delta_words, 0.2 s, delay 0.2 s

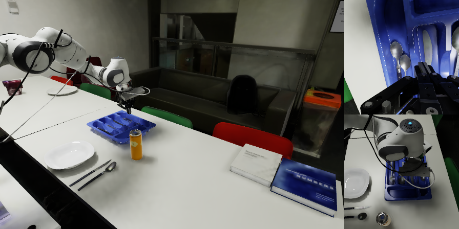R -254 511 1116, 8 99 14, -71 15 -69, 0. Camera 626, 1 42 91, 100 -3 0

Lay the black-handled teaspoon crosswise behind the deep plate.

R right 28 down 70 away 53 tipnear 2 ccw 4 tipright 1 open 1
